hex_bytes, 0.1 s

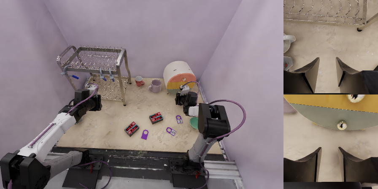R 296 739 555, -13 42 90, 99 -4 16, 39. L -306 634 423, 4 66 75, 100 0 -6, 38. Camera 801, -1 78 63, 100 1 0

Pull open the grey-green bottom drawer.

8058208137DE8168258F280080080080080080093F
